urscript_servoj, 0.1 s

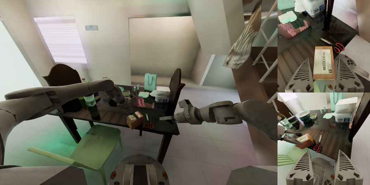R joints -91 -59 24 -137 115 -61 -43, 307 -210 174, 58 33 -74, 25 -94 -22, 118. L joints 1 49 75 -107 -83 65 7, 404 48 106, 28 -37 -89, -79 -61 0, 119. Base. Camera -120 21 631, 88 -1 -48, 0 -100 2
servoj([-1.5826, -1.0237, 0.4201, -2.3978, 2.0127, -1.0561, -0.7546]) # right
rq_move(3) # right
servoj([0.0221, 0.8595, 1.3079, -1.8654, -1.4507, 1.1335, 0.1278]) # left
rq_move(3) # left
set_base([0.000, 0.000, 0.0000])

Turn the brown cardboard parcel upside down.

servoj([0.0327, 0.8354, 1.3233, -1.8372, -1.4221, 1.1134, 0.1174]) # left
set_base([0.000, 0.000, -0.0003])
